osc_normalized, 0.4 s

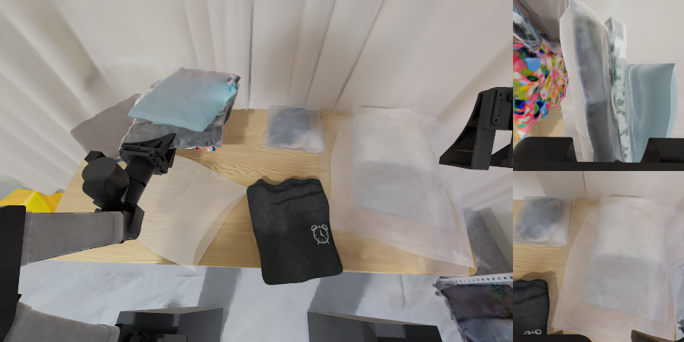R 303 -290 302, 65 1 -76, 0 -100 0, 73. L 449 277 162, 99 -9 -5, 5 0 100, 18. Camera 98 46 571, 54 2 -84, 4 -100 0

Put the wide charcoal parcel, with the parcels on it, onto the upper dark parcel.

[0.000, 0.000, 0.000, 0.000, 0.000, 0.000, -0.99, 0.093, 0.538, -0.076, 0.026, 0.002, 0.503, 1.00]
